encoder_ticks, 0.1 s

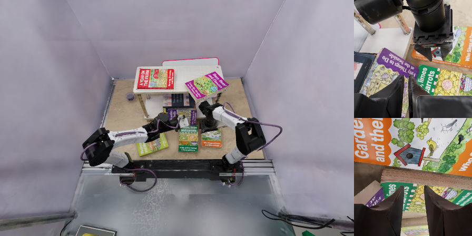R joints 26 90 57 -58 4 108, 230 -167 63, 1 -6 -100, -99 -13 0, 28. L joints -55 80 40 27 11 25, 230 -59 189, 38 -90 -23, -89 -29 -35, 9. Camera -176 -3 952, 49 1 -87, 0 -100 -1
2348,3070,2702,1390,2091,3279,28,1417,2953,2502,2355,2174,2327,9

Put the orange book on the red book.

2348,3070,2702,1390,2091,3279,27,1412,2954,2539,2229,2212,2496,8
